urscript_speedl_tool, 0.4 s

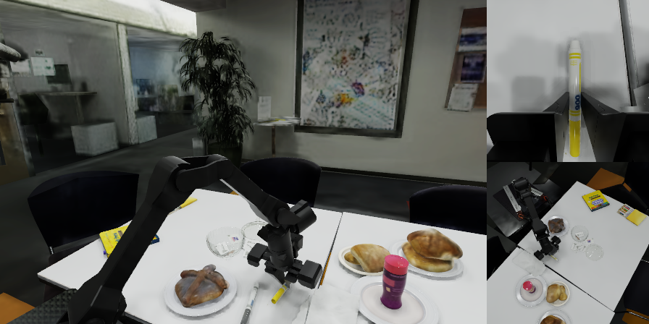R 99 523 648, 16 96 22, 82 0 -57, 11. Camera 538, -1 28 96, 100 2 0

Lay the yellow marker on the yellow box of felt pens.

speedl(in_tool([0.028, -0.018, -0.158, 0.01, -0.01, -0.01]), a=5)
rq_move(247)
